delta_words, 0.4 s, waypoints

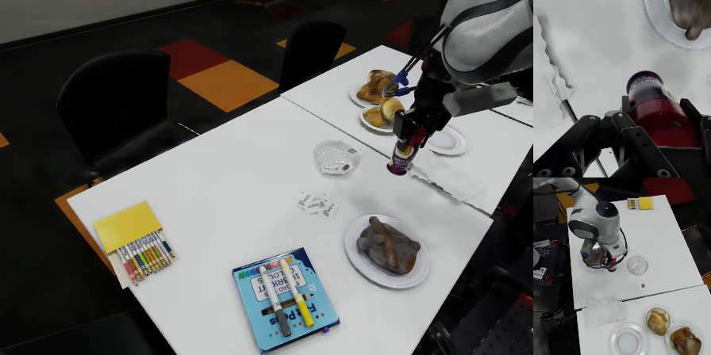R 353 432 551, 1 100 -2, -94 1 -35, 50. Camera 618, 5 71 70, 100 -7 0

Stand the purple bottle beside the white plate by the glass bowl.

R right 65 down 47 near 57 tipaway 1 ccw 1 tipleft 1 close 41
